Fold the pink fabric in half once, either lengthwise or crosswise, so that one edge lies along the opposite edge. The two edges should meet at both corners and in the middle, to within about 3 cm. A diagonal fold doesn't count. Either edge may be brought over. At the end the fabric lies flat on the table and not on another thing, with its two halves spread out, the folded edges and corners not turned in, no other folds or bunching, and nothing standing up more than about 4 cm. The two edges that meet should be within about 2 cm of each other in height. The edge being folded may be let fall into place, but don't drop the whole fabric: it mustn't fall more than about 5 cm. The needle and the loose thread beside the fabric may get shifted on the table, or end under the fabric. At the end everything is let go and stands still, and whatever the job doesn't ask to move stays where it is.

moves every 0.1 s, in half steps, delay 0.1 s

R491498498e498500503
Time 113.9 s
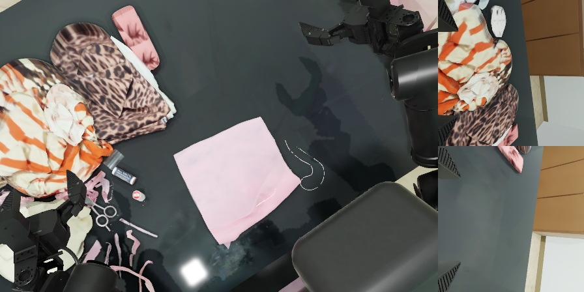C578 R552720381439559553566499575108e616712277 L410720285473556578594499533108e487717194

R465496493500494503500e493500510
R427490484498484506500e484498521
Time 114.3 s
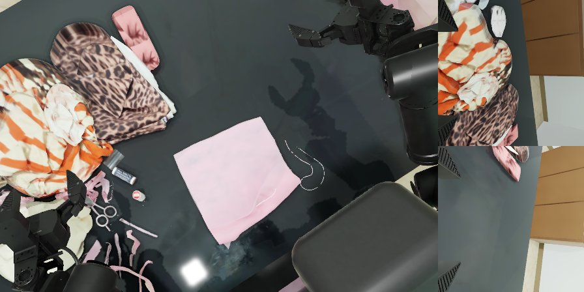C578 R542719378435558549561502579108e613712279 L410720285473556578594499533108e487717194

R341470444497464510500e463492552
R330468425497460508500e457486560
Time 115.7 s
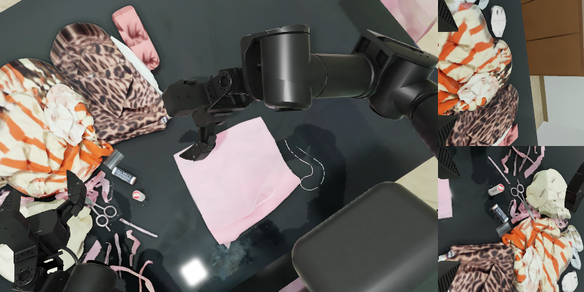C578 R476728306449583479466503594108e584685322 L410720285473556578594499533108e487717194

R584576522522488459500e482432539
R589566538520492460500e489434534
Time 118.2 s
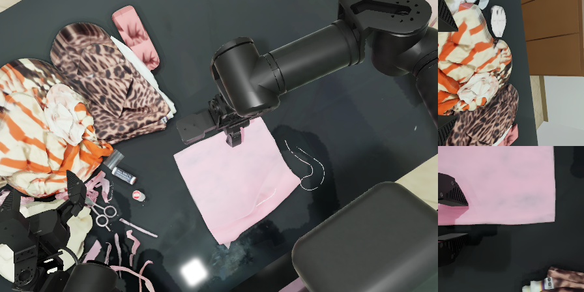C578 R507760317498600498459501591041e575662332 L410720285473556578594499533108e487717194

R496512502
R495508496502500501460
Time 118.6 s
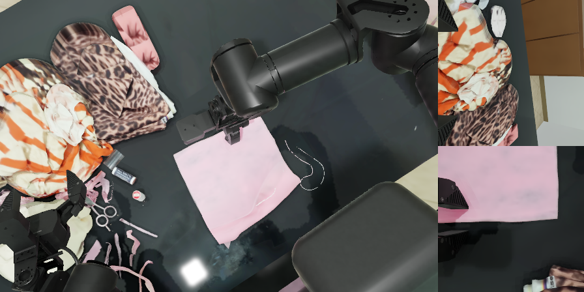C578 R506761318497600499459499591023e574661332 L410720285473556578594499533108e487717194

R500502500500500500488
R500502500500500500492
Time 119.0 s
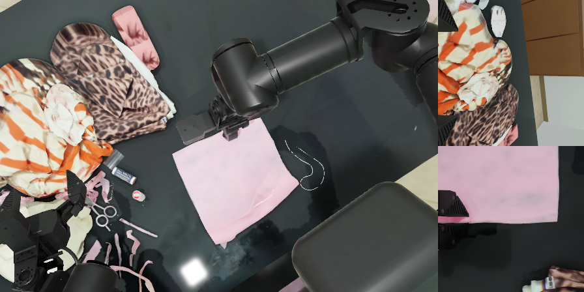C578 R506761318497600499459500591009e574660332 L410720285473556578594499533108e487717194

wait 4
R501478496499500502492
R502454494496498505492
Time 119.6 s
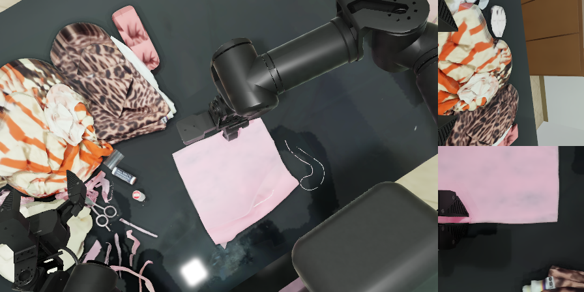C578 R507761318497600499459500591009e575659332 L410720285473556578594499533108e487717194

R507428488497498508492
R514414478498498509492
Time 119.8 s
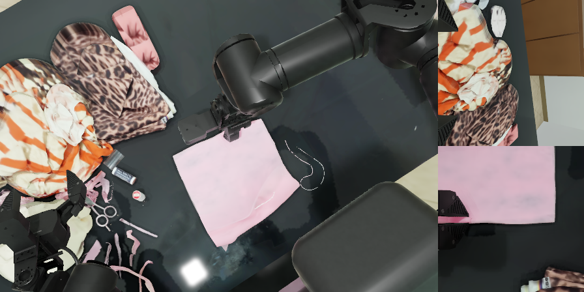C578 R507756316495600497459501591009e577658333 L410720285473556578594499533108e487717194

R520416460500494510492e531448519
R527422452501492511492e529442518
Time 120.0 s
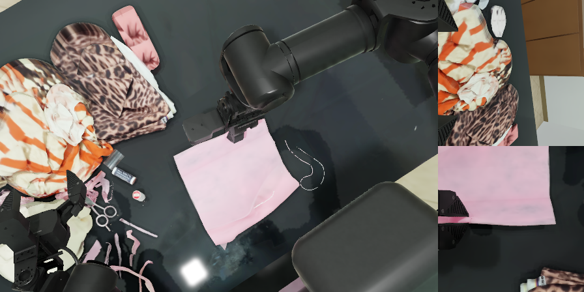C578 R509748313493600496458501591009e580654335 L410720285473556578594499533108e487717194

R528442453507492510492
R529460449510494510492
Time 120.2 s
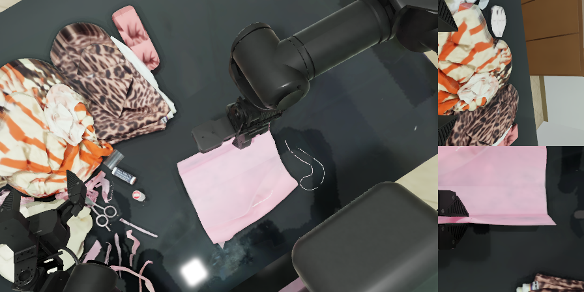C578 R512741308489599497456498590009e583650337 L410720285473556578594499533108e487717194

R525472451507494508492e506470505
R526482449505494506492e500466503
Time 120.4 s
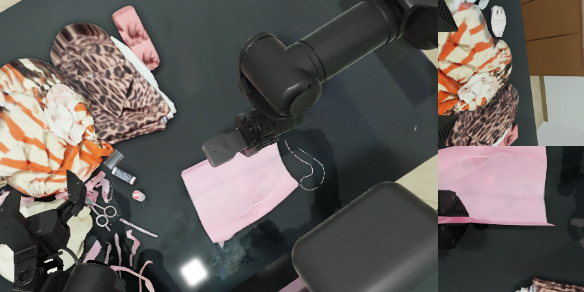C578 R515738302486599500454494589009e584648337 L410720285473556578594499533108e487717194

R531488450511494506492
R532494449509494504492
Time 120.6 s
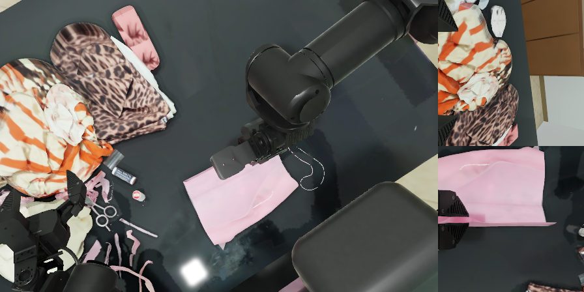C578 R518736298484599502453490588009e584645337 L410720285473556578594499533108e487717194

R531504446508492503492
R532512442509492504492
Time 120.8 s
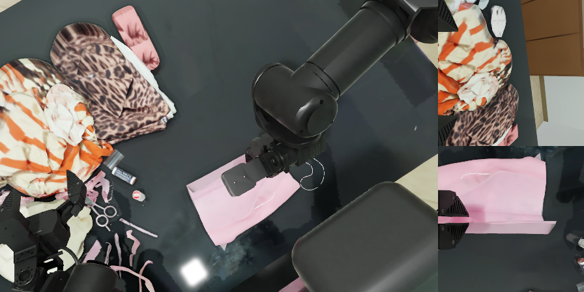C578 R521736293482598505451487586009e583645337 L410720285473556578594499533108e487717194

R531516443508494503492
R533526444507494500492
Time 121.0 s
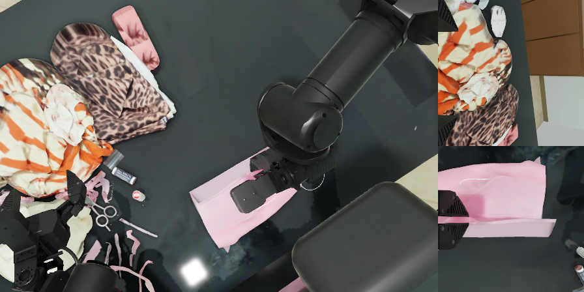C578 R524737287480598508450482585009e581646337 L410720285473556578594499533108e487717194

R531534446509494502492
R530534448507494500492
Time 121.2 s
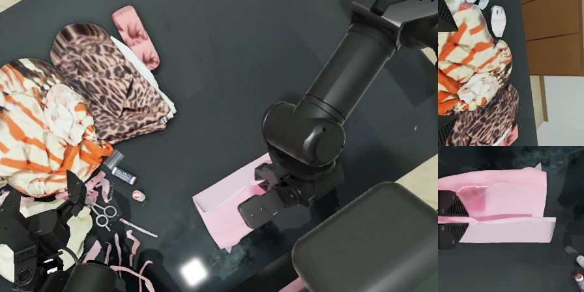C578 R526739283479597512449479583009e578648336 L410720285473556578594499533108e487717194

R527538455507496498492
R520538465506496499492
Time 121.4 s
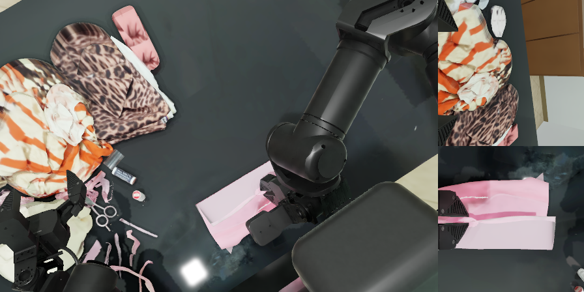C578 R529743278479597514448476582009e574652334 L410720285473556578594499533108e487717194

R519538469504496498492
R514530478
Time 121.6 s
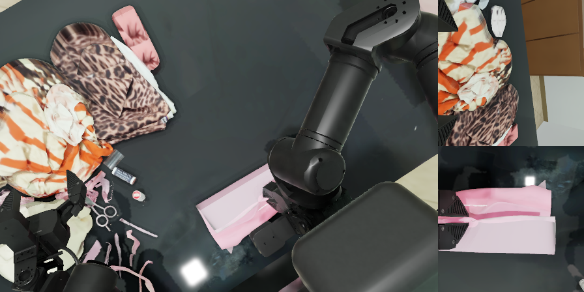C578 R531746275479596516446475580009e572655332 L410720285473556578594499533108e487717194

R508522483503498500492
R506518489e480504490
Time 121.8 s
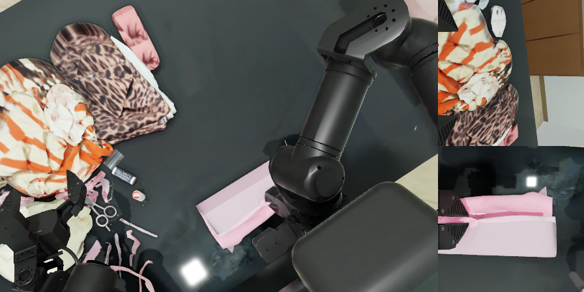C578 R532749273479596517446474580009e570658331 L410720285473556578594499533108e487717194

R503516490501500498492e482498491
R501514496
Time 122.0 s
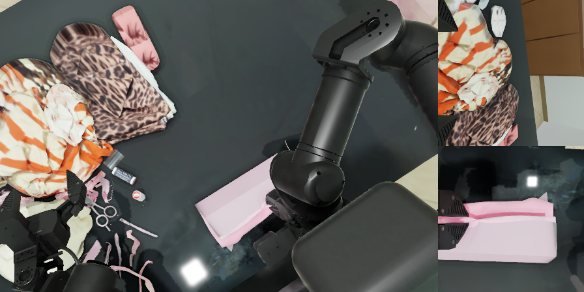C578 R533751272479596517445474580009e568659330 L410720285473556578594499533108e487717194

R501514496
R501514496501500498492
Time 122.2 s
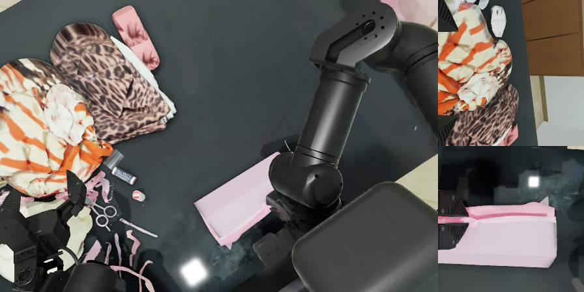C578 R533752272480596518445474579009e567659329 L410720285473556578594499533108e487717194

R502514494
R499510494
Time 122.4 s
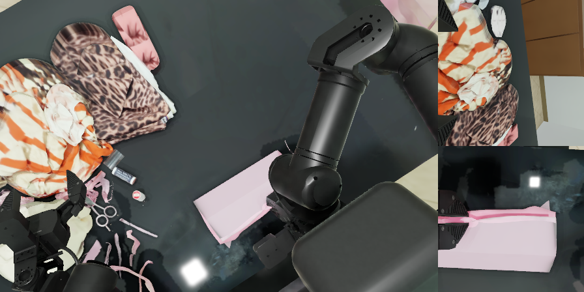C578 R533754271481596518445474579009e567660329 L410720285473556578594499533108e487717194

R500504497
hold
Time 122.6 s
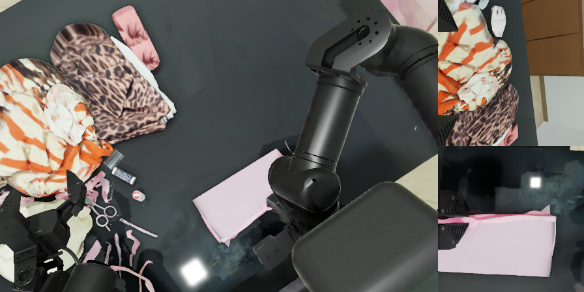C578 R534755271481596518445474579009e566661328 L410720285473556578594499533108e487717194

hold
hold
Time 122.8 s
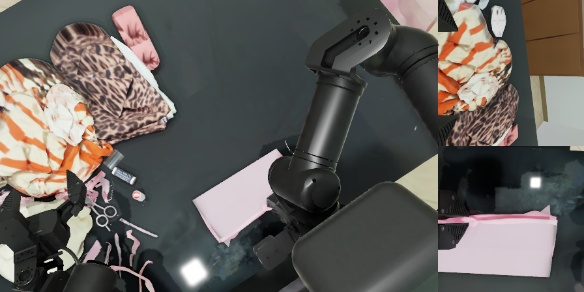C578 R534755271481596518445474579009e566661328 L410720285473556578594499533108e487717194

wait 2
R497500500500500500528
R498500499500500500528
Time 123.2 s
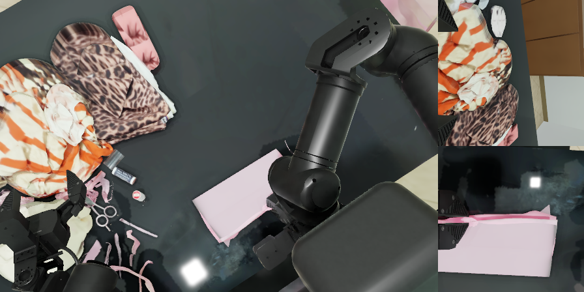C578 R533755271481596518445474579010e566661328 L410720285473556578594499533108e487717194

R498500499500500500524
R500500500500500500510
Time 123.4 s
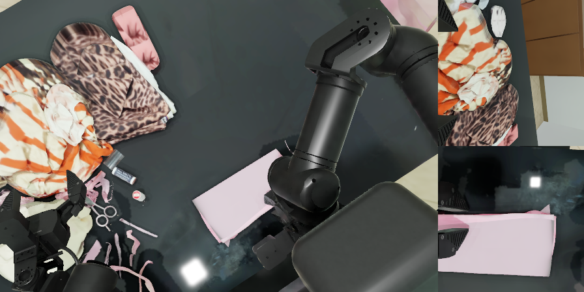C578 R533755271481596519445474579030e566661328 L410720285473556578594499533108e487717194

hold
hold
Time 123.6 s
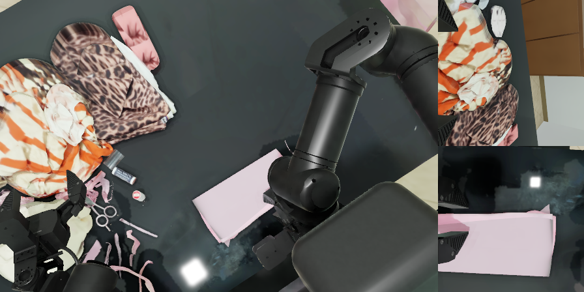C578 R533755271481596519445474579035e566661328 L410720285473556578594499533108e487717194

hold
hold
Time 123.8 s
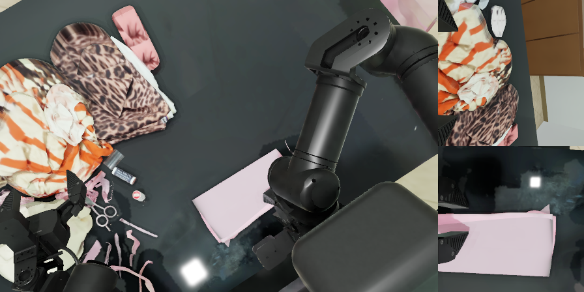C578 R533755271481596519445474579035e566661328 L410720285473556578594499533108e487717194

R504474505500500500540
R506448509500500500540
